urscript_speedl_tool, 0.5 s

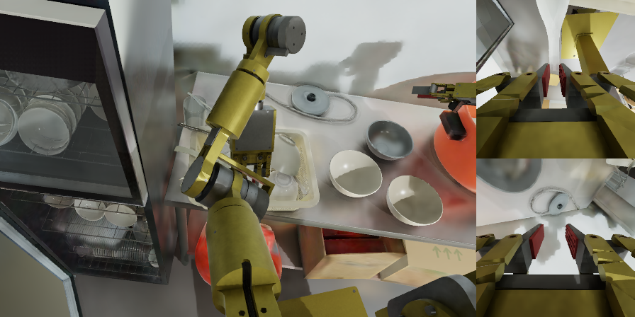R 634 677 746, -56 58 58, -81 -54 -24, 35. L 97 679 369, 6 83 -56, 99 3 14, 15. Camera 939, 9 82 56, 99 -10 0

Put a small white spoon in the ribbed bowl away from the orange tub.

speedl(in_tool([0.000, 0.000, 0.000, 0.00, 0.00, 0.00]), a=5) # right
rq_move(146) # right
speedl(in_tool([0.043, 0.250, 0.020, -0.53, 0.18, -0.47]), a=5) # left
rq_move(255) # left
